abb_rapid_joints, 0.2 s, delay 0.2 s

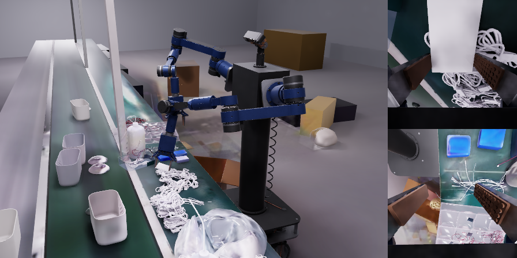R joints 5 35 -105 105 74 -30, 347 -230 140, -1 9 -100, 100 5 -1, 74. L joints 0 92 -42 96 -71 -130, 519 53 23, 25 7 -97, -90 38 -21, 66. Camera 938 1677 851, -32 -88 -34, -94 34 0
T_ROB_R: MoveAbsJ [5.5,34.7,-104.7,104.8,73.6,-30.5], vmax, fine, tool0;
T_ROB_R: g_MoveTo 73.9;
T_ROB_L: MoveAbsJ [0.2,92.4,-41.9,96.0,-71.2,-130.2], vmax, fine, tool0;
T_ROB_L: g_MoveTo 66.5;

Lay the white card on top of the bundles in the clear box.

T_ROB_R: g_MoveTo 75.1;
T_ROB_L: MoveAbsJ [-0.7,92.0,-42.3,95.4,-71.8,-130.1], vmax, fine, tool0;
T_ROB_L: g_MoveTo 61.6;
